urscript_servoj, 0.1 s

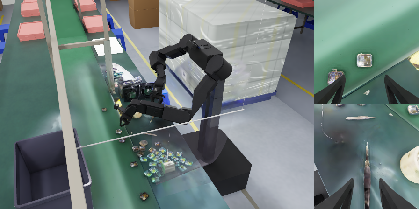R joints -38 46 86 -120 -47 -24 35, 318 -73 79, 42 55 -72, 80 -60 0, 41. L joints 42 -6 -37 66 27 0 -68, 589 43 89, 44 -24 -86, -50 -87 -1, 64. Camera 869 1485 1225, -28 -78 -56, -94 34 0
servoj([-0.6705, 0.8048, 1.5065, -2.0867, -0.8132, -0.4121, 0.6033]) # right
rq_move(150) # right
servoj([0.7358, -0.1117, -0.6407, 1.1434, 0.4793, -0.0039, -1.1791]) # left
rq_move(91) # left

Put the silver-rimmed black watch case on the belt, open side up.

rq_move(148) # right
servoj([0.7292, -0.1197, -0.6344, 1.1544, 0.4870, -0.0062, -1.1815]) # left
